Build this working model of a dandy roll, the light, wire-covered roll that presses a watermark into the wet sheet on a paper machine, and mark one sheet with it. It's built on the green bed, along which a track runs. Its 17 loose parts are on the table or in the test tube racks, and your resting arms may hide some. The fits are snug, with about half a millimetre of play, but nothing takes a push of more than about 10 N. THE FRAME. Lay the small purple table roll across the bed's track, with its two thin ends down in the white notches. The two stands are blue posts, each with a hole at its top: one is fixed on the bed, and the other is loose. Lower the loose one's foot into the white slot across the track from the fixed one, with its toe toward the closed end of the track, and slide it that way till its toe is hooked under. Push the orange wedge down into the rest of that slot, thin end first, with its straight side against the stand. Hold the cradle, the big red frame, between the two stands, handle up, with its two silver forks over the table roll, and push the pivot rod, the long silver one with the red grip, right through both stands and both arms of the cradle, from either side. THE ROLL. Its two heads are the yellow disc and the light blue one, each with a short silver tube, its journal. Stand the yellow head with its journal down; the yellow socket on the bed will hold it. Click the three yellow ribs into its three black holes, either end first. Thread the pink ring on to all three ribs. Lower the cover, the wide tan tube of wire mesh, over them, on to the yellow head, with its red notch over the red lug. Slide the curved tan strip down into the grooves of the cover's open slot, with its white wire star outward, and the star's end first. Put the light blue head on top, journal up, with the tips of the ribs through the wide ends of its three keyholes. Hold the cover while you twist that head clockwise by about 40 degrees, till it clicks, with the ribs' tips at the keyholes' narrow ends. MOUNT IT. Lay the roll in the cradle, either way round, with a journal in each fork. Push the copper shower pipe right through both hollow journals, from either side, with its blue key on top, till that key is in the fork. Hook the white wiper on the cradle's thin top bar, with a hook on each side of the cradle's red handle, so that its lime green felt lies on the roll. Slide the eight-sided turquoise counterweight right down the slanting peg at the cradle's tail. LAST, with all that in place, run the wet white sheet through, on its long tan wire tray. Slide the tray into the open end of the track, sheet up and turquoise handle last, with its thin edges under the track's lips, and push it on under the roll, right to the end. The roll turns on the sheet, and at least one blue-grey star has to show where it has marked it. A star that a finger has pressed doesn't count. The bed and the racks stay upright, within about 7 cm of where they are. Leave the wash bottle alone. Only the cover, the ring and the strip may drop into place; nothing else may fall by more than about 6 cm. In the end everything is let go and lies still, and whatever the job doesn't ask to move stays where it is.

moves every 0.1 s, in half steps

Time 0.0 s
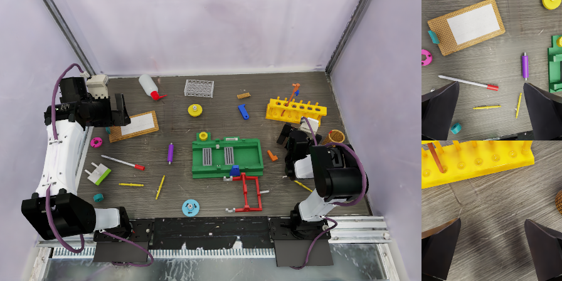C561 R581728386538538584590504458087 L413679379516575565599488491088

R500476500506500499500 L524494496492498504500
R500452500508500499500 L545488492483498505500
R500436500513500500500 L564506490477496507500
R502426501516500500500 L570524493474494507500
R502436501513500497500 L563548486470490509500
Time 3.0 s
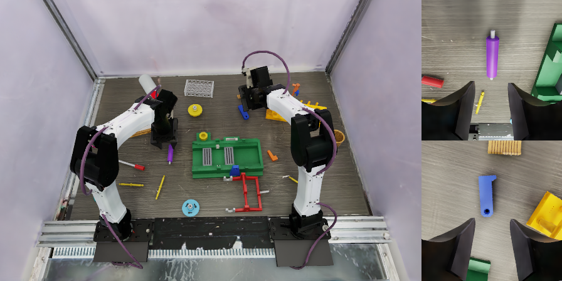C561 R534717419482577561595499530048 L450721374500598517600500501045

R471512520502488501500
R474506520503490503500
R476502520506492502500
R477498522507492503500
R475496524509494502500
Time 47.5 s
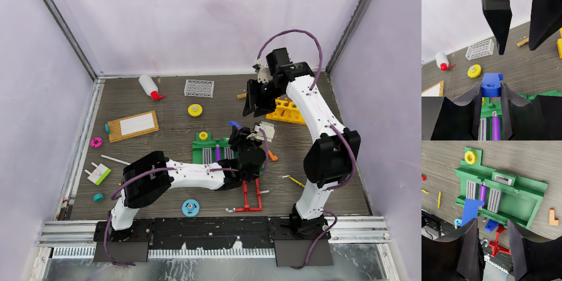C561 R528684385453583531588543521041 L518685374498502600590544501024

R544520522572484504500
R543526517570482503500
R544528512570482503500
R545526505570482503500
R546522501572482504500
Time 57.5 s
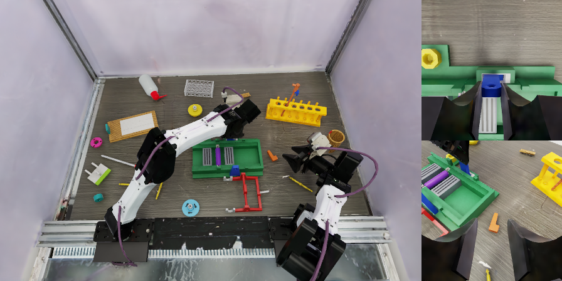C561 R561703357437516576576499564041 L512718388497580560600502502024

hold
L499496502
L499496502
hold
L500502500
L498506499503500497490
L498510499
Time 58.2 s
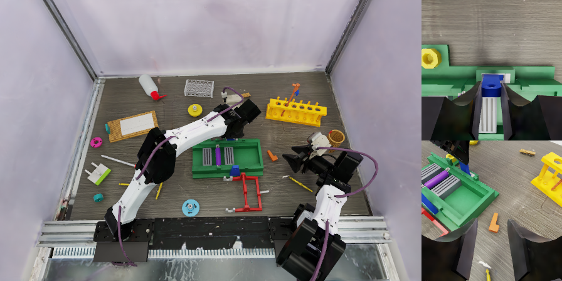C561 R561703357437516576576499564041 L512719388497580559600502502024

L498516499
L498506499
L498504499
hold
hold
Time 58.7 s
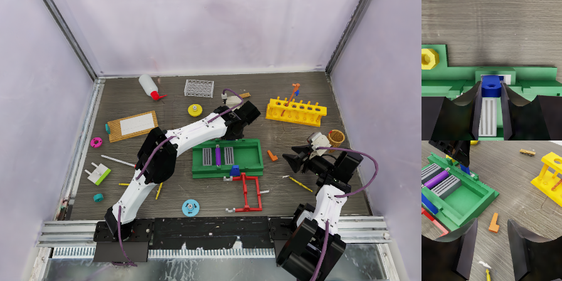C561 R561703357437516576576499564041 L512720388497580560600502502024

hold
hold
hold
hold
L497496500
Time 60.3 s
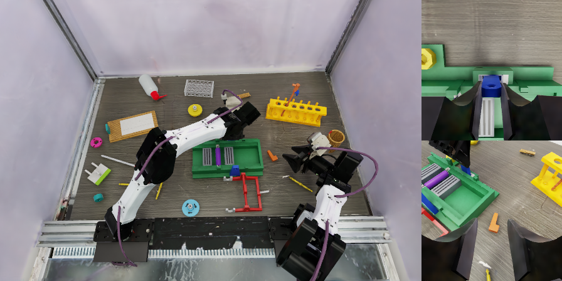C561 R561703357437516576576499564041 L513720387499580561600499503024

L555468493504506483490
L555468493504506483490
L555468493504506483490
L555468493504506483490
L555468493504506483490
L553468494505504481490
L552470493505504481490
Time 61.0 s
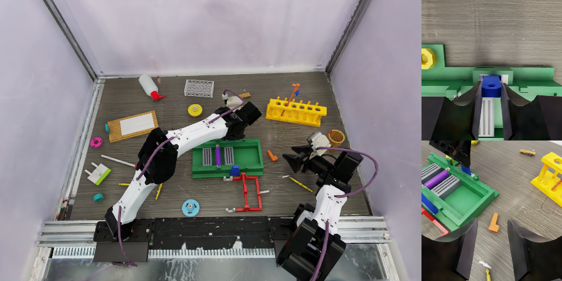C561 R561703357437516576576499564041 L513720387498580561600501502024

L549470496504504480490
L547470497504504480490
L545470498504504480490
L542470498505504478490
L542470498505504478490
L541470500504502480490
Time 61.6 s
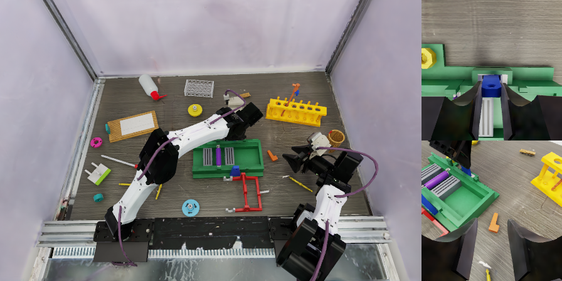C561 R561703357437516576576499564041 L514720387498580561600501502024

L540470502504502480490
L540470502504502480490
L537470502504502480490
L536470503504502480490
L533470504505502481490
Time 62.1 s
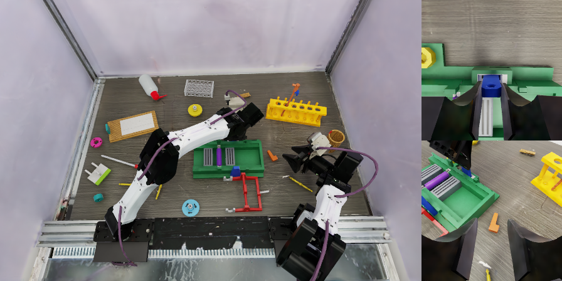C561 R561703357437516576576499564041 L515720386499580560600501501024

L533470504505502481490
L533470504505500481490
L530478504504500483490
L527486504501500486490
L523492503502500488490
L520498504500500490490
L519504502499500492490
L516510503498498493490
L514512501
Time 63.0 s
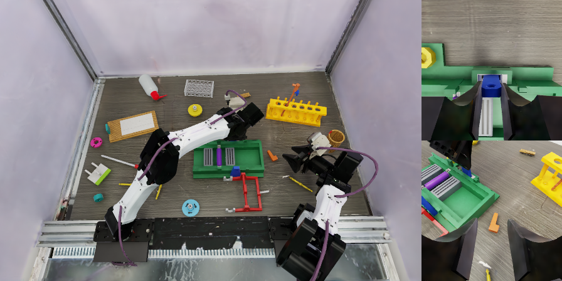C561 R561703357437516576576499564041 L515720386499580560600501501024

L512518502498498496490
L509522502497498497490
L509526502
L507526501
L507526501
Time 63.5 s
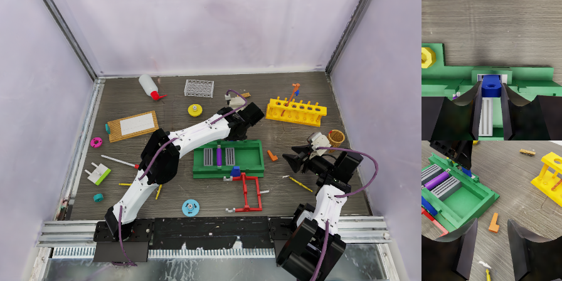C561 R561703357437516576576499564041 L515720387498580560600501501024

L507526501
L507526501
L507526501
L507526501
L507526501
L507526501
L503530503496498502490
L499534504496496505490
L499534504496496505490
L499534504497496503490
L499534504
L497534503
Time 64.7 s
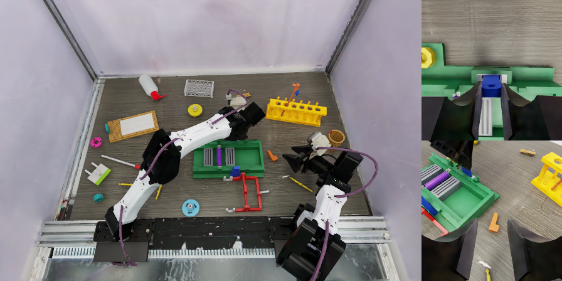C561 R561703357437516576576499564041 L515720387497580560600503501024

L497534503
L497534503
L497534503
L497534503
L497534503
L496538502496496505490
L494542501494496508490
L496542502494496508490
L493540502495496506490
L492540501495496503490
L492540501495496503490
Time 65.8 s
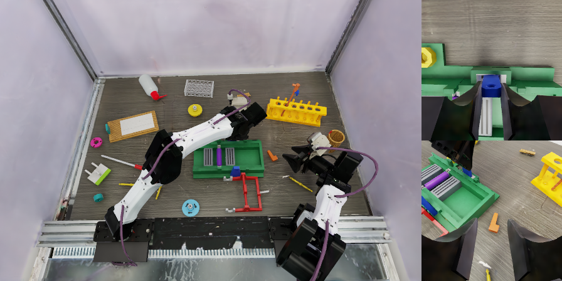C561 R561703357437516576576499564041 L516720387496580559600505501024

L492540501495496503490
L492540501495496503490
L492540501495496503490
L492540501495496503490
L493534499497496500490
L493528499501496496490
L494522498505498494490
L494514498506498492490
L496512499504498495490
L498514499
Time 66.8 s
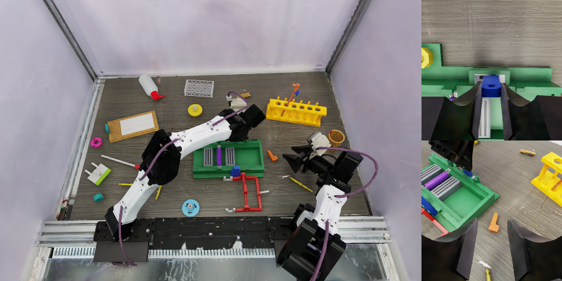C561 R561703357437516576576499564041 L516721386498579562600502501024

L503514500
L506514499
L506514499
L506512499
L504512501
L504514501
L506514499
L504514501
L504512501
L506514499
L500516500
L494520501500496503490
L489522501499496504490
L483526502498496506490
L479528501498496509490
L479528501498496509490
L479528501498496509522
L479528501498496509522
L479528501497496510519
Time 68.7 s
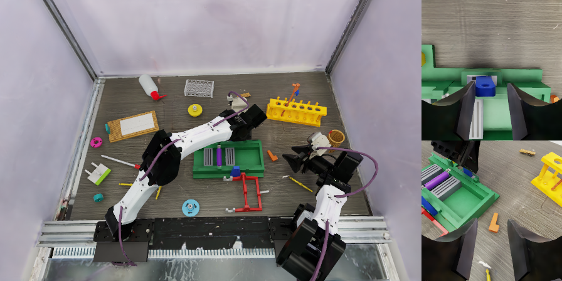C561 R561703357437516576576499564041 L519720387501577563600497502044

L460534496493498518500
L456534498492498519500
L457534496492498519500
L458530497492498519500
L463526498493498518500
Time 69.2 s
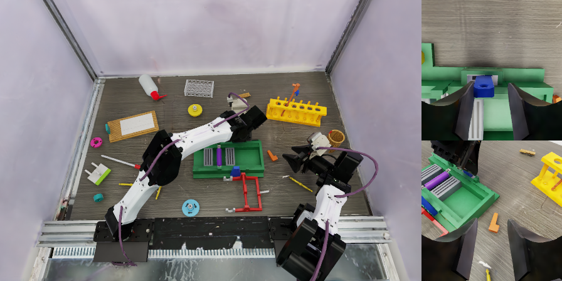C561 R561703357437516576576499564041 L518722386500578563600498502045

L467522496495500516500
L473514499496500512500
L479502501498500509500
L488494506
L495492503
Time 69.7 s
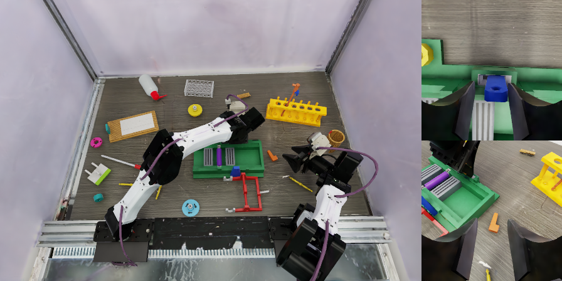C561 R561703357437516576576499564041 L514725385495580560600505503045

L500492503
L503492503
L506492502
L506492502
L506492502
L506492502
L506494502
L506492502
L506494502
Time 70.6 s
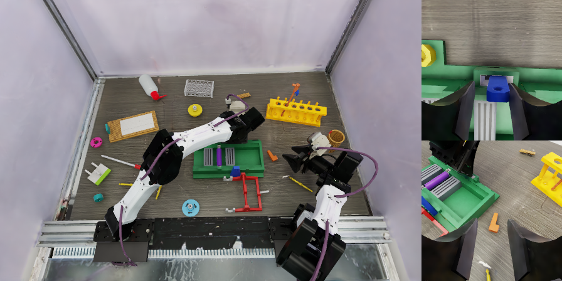C561 R561703357437517576576499564041 L514725386494580560600506502045

L504494501
hold
hold
hold
R495504506487506494484 L506482489501504498500
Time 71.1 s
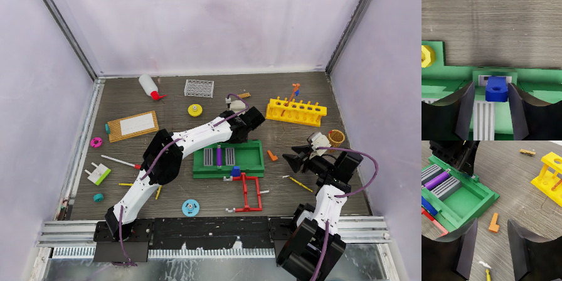C561 R561703357437517576577499564039 L514724386494579560600505502045

R491506511475512490484 L512462479504510498500
R490508515463518485488 L516440467505514497500
R495504519458524482500 L519416454508516493500
R502508520455528482500 L513396446516518480500
R505514519453532482500 L498386445524516470500
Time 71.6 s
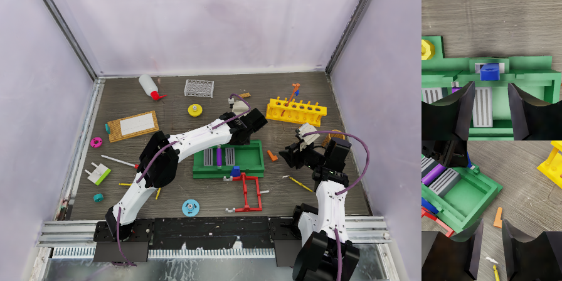C561 R557704360443537573580504561025 L515718380500578562600503496045

R508518519451534481500 L488392454531514461493
R508518519451536481500 L499394473537512451493
R509518518452536479500 L507404482540512447495
R510514519455536479500 L511414483540512447500
R510508519456536478500 L513418484540514447500
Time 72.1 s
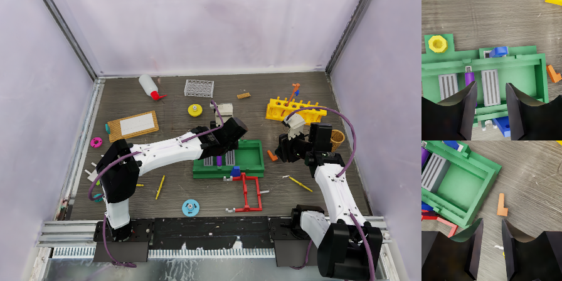C561 R555709362458565563587511548025 L508705373519564574598484489039

R509508520458536479500 L511416486541514446500
R508510519458534479500 L510412485541514443500
R506512518459534477500 L507408485541514443500
R503512518459532477500 L508406483541516443500
R502512517461532479500 L506408479543516444500
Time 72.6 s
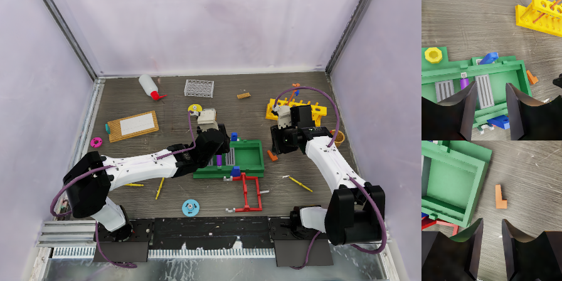C561 R554712366475585546594510532025 L504696370535542584591464480039

R502514517461532479500 L506410477543518444500
R501518514461532479500 L503410474543520444500
R499524514461530479500 L503408474541522443500
R497528513461528479500 L503404471542522442500
R502518507473522483500 L508416478533520452500
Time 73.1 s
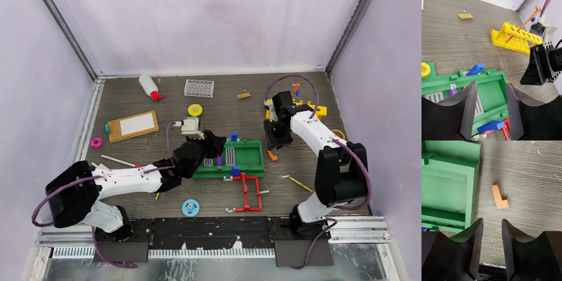C561 R552718369491597524598505517025 L501689367547515587579448466039

R502516504483518486500 L503418477532518457500
R504512501490514490500 L500422477531518461500
R501512506493510492500 L495430475530518463500
R500508510497508495500 L498440477524516470500
R500500510499506494500 L498442480523514472500
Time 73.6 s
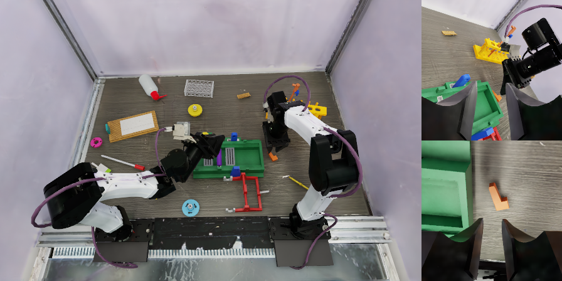C561 R552723368496599516599503510025 L500682365551496586568441457039

R498492512504504495500 L498446480523514475500
R498490512504502495500 L494456479522514476500
R500490510 L492460478522516476500
R500490510 L494464479522516479500
R499492507 L498470480518514484500
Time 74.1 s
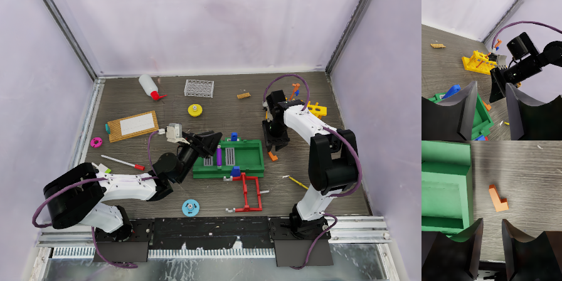C561 R552722370497598517599502510025 L497676364551483584560437451039

R500496503 L502480481514514489500
L507488482511512493500
L507496482510512498500
L507502485507512501500
L507504485506512502500
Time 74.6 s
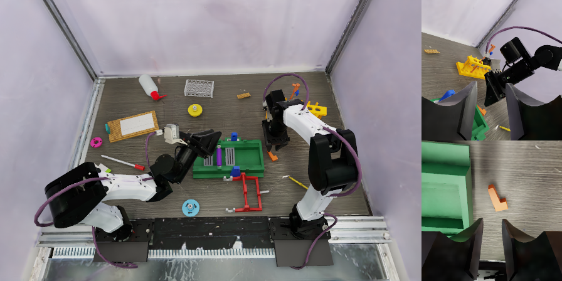C561 R552721370498599517600500509025 L497674363552477582556436447039

L507502488504510501500
L508500491504508501500
L505500494
hold
hold
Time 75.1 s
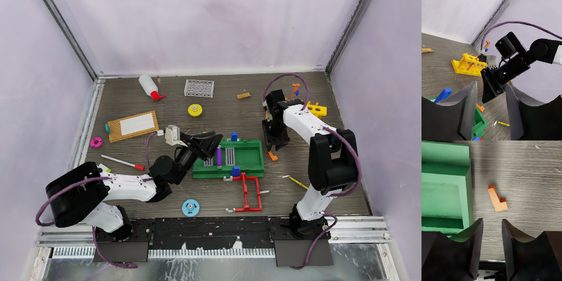C561 R552721370498599517600500509025 L498674362556476579554438443039

hold
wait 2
R500514503
R499530507502496501500
R498542509502492501500
R499552507502490501500
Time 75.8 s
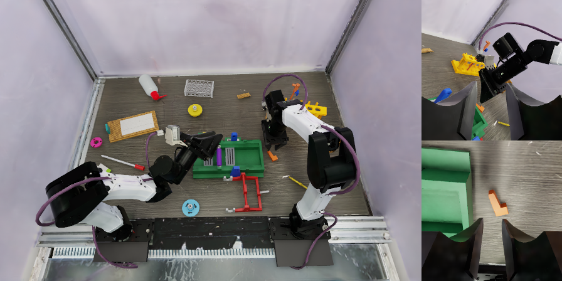C561 R552724371498598518600500510025 L498674362556476579554438443039

R500544500500492500500
R501542498500492500500
R500538500
R500532497
R501532496
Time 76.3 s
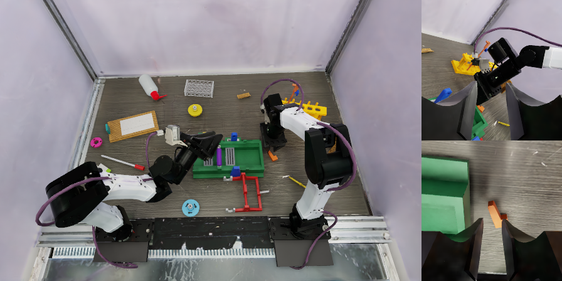C561 R552729372498598518599500512025 L498674362556476579554438443039

R501530496
R501532493
R502534491
R502534491
R501534493
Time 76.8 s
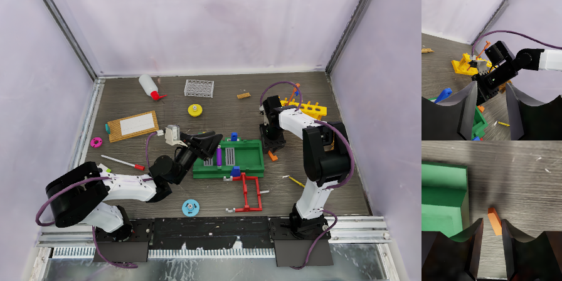C561 R552732373498598518599500512025 L498674362556476579554438443039

R501530493
R503524490
R503518490
R502514488
R503514487
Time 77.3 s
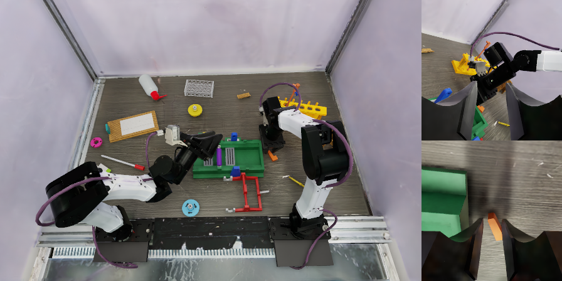C561 R551734374498598519599500512025 L498674362556476579554438443039

R503514487
R502512488
R501506496
hold
hold
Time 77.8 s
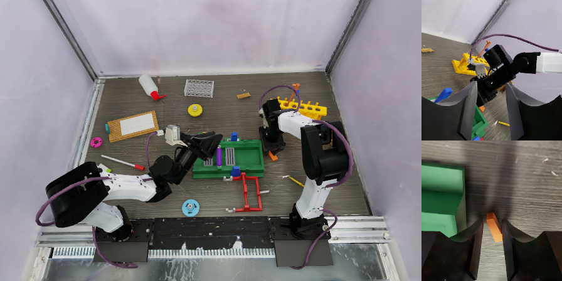C561 R552736372498598518599500514025 L498675362556476579554438443039

hold
hold
R500500497499502502475
R500500497499502502475
R500500497499502502484
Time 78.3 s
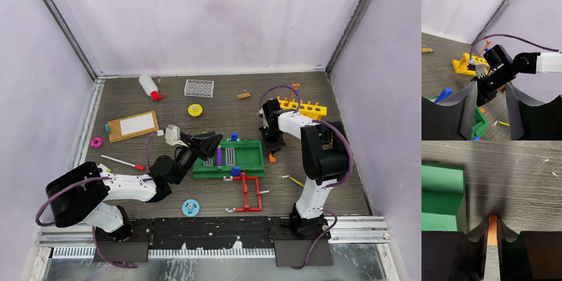C561 R552736372498598518599500514011 L498675362556476579554438443039

R498498499500502500489
R498498499500502500489
R498498499500500500489
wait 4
R501476498506500502490 L512492517
R500452500515500504490 L524488535
R492424501515508510490 L528484541
R481400508516514515490 L534486538
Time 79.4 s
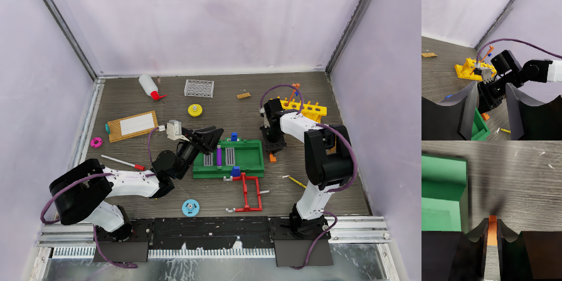C561 R551731371496598521599501513011 L499673367553476581556438445039

R476402511513518519490 L531492522
R465402515508524525490 L525494510
R457400514509530530490 L522496502
R464418512507526526490 L517496498
R459414513509530530490 L515496497
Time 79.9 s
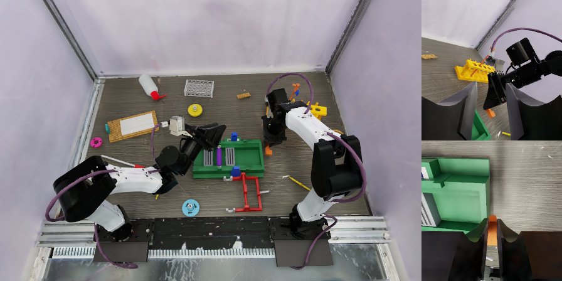C561 R546718373487596527599514500011 L501673369553476581556438445039

R455412515509534533490 L515496497
R448404520511540537490 L515494497
R443394523514542540490 L513494497
R443392523514544543490 L510496498
R440394521513544544490 L504498498
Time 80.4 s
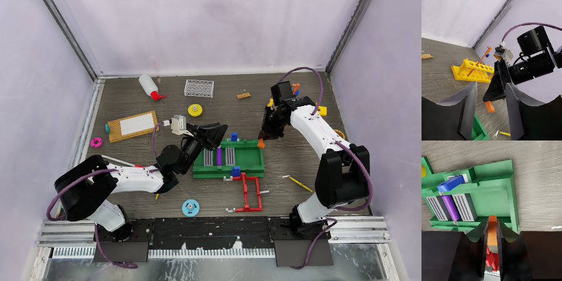C561 R539705375477591534592532478011 L503672369555476580554438444039

R437396521513542544490
R434398521513542544490
R434396524515542545490
R435394530518542545490
R435390532519544546490
